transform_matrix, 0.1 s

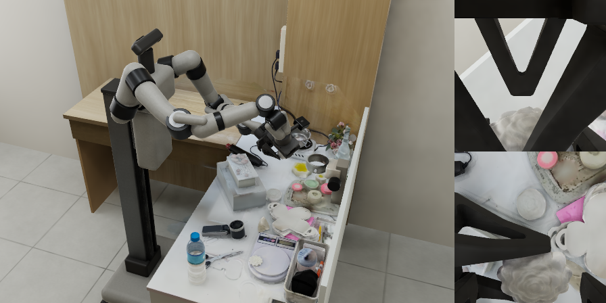R 549 -38 347, -4 53 -85, 84 -44 -32, 62. L 547 -31 326, 84 -47 -28, -55 -72 -42, 47. Camera 863 -1439 1310, -29 77 -56, 93 36 0
right matrix: 0.544 0.838 -0.045 0.549 0.723 -0.441 0.532 -0.038 0.426 -0.322 -0.845 0.347; gripper: 0.062
left matrix: 0.007 -0.548 0.836 0.547 -0.504 -0.724 -0.471 -0.031 0.864 -0.418 -0.282 0.326; gripper: 0.047

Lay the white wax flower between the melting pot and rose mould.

right matrix: 0.545 0.837 -0.045 0.551 0.723 -0.442 0.530 -0.047 0.424 -0.322 -0.847 0.359; gripper: 0.063
left matrix: 0.007 -0.549 0.836 0.547 -0.503 -0.725 -0.471 -0.031 0.864 -0.417 -0.281 0.326; gripper: 0.030
